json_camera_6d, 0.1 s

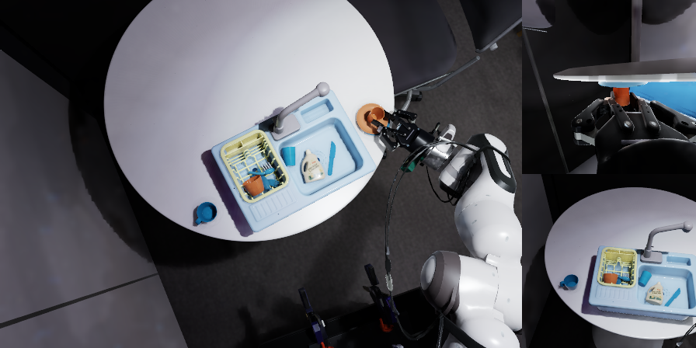R 353 -169 1145, -81 -57 16, -59 77 -24, 39. Camera 1145, 0 -17 -99
{"arm": {"position": [0.353, -0.169, 1.145], "rotation": [-0.011, 0.284, 0.959, -0.590, 0.773, -0.236], "gripper": 0.039}}

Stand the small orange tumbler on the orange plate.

{"arm": {"position": [0.353, -0.169, 1.145], "rotation": [-0.011, 0.284, 0.959, -0.590, 0.773, -0.235], "gripper": 0.001}}
